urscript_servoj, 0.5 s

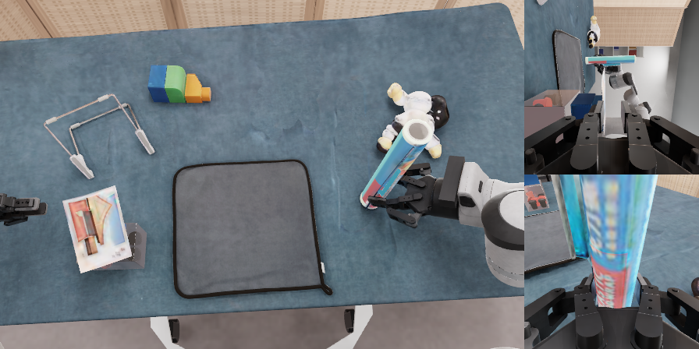R joints -109 72 61 -151 -19 158 -143, 425 -256 63, 35 80 -48, 91 -42 -4, 42. L joints 17 50 35 -105 -60 52 35, 393 398 154, 1 -100 0, 1 0 100, 21. Camera 140 1 872, 38 -2 -93, -5 -100 0
servoj([-1.9058, 1.2531, 1.0660, -2.6274, -0.3291, 2.7551, -2.4938]) # right
rq_move(128) # right
servoj([0.3006, 0.8751, 0.6110, -1.8284, -1.0468, 0.8994, 0.6026]) # left
rq_move(191) # left

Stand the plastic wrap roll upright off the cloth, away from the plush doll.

servoj([-1.9006, 1.2672, 1.0596, -2.6225, -0.3338, 2.7705, -2.5216]) # right
rq_move(26) # right
rq_move(190) # left
